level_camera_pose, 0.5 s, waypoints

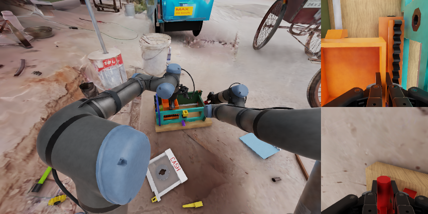R 355 661 623, -23 83 51, 9 54 -84, 20. L 57 605 520, 0 100 0, 11 0 -99, 7. Camera 750, -2 75 66, 100 3 0
R589665406477583551509554416020 L514651380500600500511500401007

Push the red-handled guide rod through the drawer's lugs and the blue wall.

R589666405475569568508571430000 L514651380500600500511500401000
